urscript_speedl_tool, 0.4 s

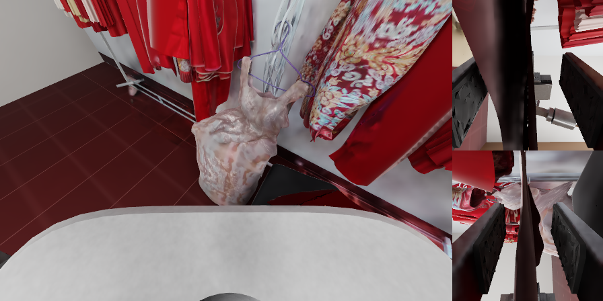R 561 627 -42, -30 2 95, 1 100 -2, 30. L 269 626 50, 100 -1 -6, -1 -100 0, 45. Base. Camera 826, 0 83 56, 100 0 0

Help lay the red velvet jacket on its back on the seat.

speedl(in_tool([0.000, -0.002, 0.000, 0.01, 0.00, 0.02]), a=5) # right
rq_move(209) # right
speedl(in_tool([0.000, -0.005, 0.000, 0.01, 0.00, -0.03]), a=5) # left
rq_move(209) # left
set_base([0.000, 0.000, 0.000])
